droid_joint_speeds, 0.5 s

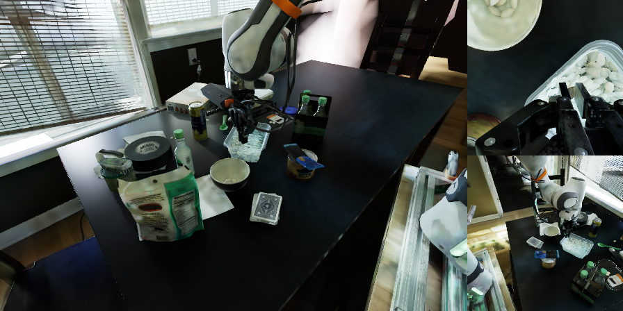R joints -6 23 5 -124 -2 144 115, 556 0 93, -4 2 -100, 92 -40 -5, 13. Camera 192 502 480, 51 -63 -59, -79 -61 -4

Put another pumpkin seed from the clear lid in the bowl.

[0.13, -0.02, 0.06, -0.08, -0.04, 0.05, 0.11, 1.00]
